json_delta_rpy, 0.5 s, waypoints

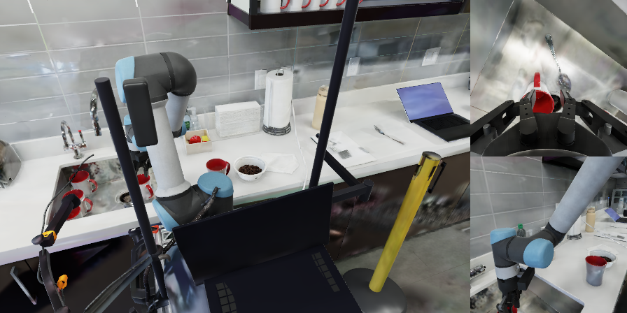R 411 275 -1, -6 7 -100, -55 83 10, 45. Camera -750 141 885, 78 -22 -58, -27 -96 0

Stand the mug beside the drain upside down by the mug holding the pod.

{"arm": {"position": {"x": 81.2, "y": -27.1, "z": -31.1}, "rotation": {"roll": 0.0, "pitch": -0.5, "yaw": -0.1}}}
